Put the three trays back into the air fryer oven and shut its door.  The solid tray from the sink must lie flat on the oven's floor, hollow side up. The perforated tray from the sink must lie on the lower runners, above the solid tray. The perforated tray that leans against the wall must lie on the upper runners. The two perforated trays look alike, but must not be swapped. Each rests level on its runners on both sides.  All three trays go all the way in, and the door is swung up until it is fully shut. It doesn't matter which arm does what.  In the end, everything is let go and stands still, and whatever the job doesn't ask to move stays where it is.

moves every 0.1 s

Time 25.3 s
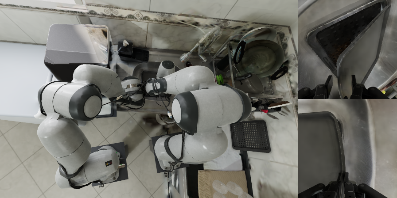C574 R540754338500599489494489401008e553596274 L524758344564572526520451585039e447616284

L499504501
L500503500
hold
hold
hold
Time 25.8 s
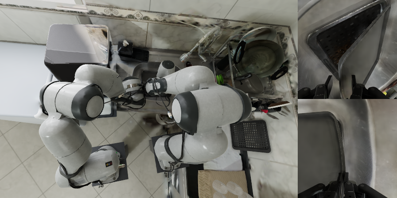C574 R540754338500599489494489401008e553596274 L524759344564572527520451584039e448616284

hold
hold
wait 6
L498502500500500499490
L496504499500500499490
L496504499500500500491
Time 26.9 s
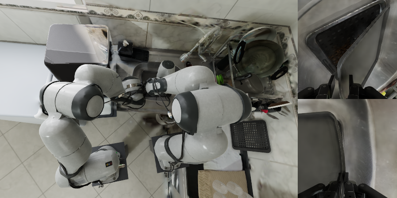C574 R540754338500599489494489401008e553596274 L524759345564572527520450584030e448617284

L497504498
L499502498
hold
L500500499500500500470
L500500499500500500470
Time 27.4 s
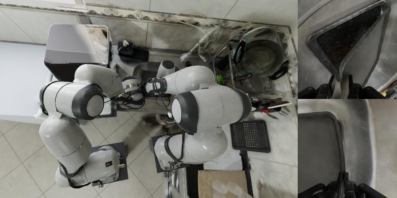C574 R540754338500599489494489401008e553596274 L524759345564572528520450584021e447617284

L500500499500500500471
L499502497499501500486
L499502496499500500488
L499502496499500500488
L499502496499500500488
L499502496
L499502496
L499502496
L499502496
L499502496
L499502496
L499502496
L499502496
L499502496
L499502497
L499502497
L499502498
L500502498
L500502498
L500502498
L500502498
L500502498
L500502498
L500502498
L500502498
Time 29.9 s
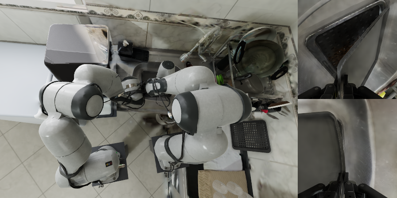C574 R540754338500599489494489401008e553596274 L524759345564571528519450584012e447617284

R501499501500500500524 L500502498
R501499501500500500524 L500502498
R501499501500500500524 L500502498
R501501498499500500514
R500504495 L501497507
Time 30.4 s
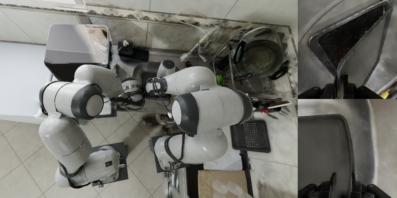C574 R541752340500600491494491401032e553595273 L523761342564572526520451585013e447617284

R500506494 L501495510
R500506493 L501495510
R500506493 L501495510
R500506495 L501495510
R499505497 L501496509
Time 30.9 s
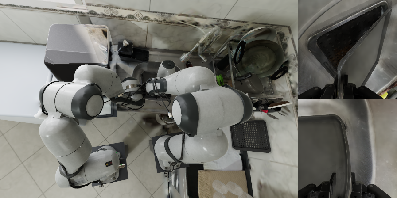C574 R541753338500599490494490401032e553595273 L523760343564572527520451585012e447617284

R499504498 L501497506
R499504500 L501498502
R502486500
R506469500499500500500
R518448492497499500508
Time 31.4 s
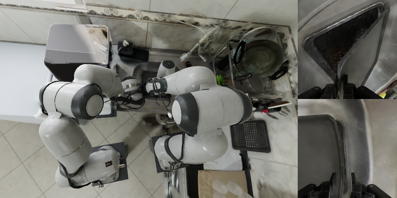C574 R541752337500599487493487401032e553595271 L523760345564572528520450584012e447617284

R529429485497498501508
R542423474499498501508 L501493500505501500490
R550424464 L501486501510501499490
R553436452504498501500 L502477502513501499490
R553448444506498501500 L501470503516501499490
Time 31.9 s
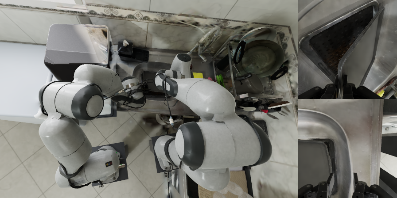C574 R557730328501598483495483402040e552589248 L524758345564570532520445581010e447615283

R543462448507499501500 L495455490513502499490
R535471454507499500500 L490441478512505498490
R520481470506499500500 L479431460512509497490
R511487482504498500500 L470427443512512496490
R505491491503498499500 L456433430512514495490
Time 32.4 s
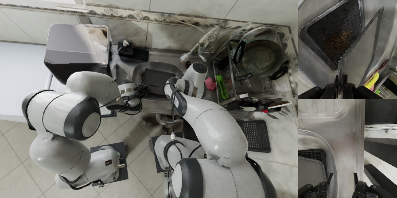C574 R567723316500599487494487401040e550589226 L521743336570564533525435572010e449603267

R503494496502498499500 L446442422512515494490
R504494498 L438453420512515494490
R504494498 L435460422512513494490
R504494498 L433467427511511493490
R503495498 L433470433512509493490
